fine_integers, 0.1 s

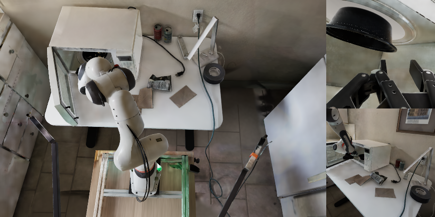R 666 453 149, 86 29 -41, -42 87 -25, 40. Camera -294 -109 1428, 45 2 -89, 4 -100 0
66602,45252,14860,-5976,19044,305,4037

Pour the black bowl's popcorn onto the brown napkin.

66367,46447,14309,-6398,19033,615,4023
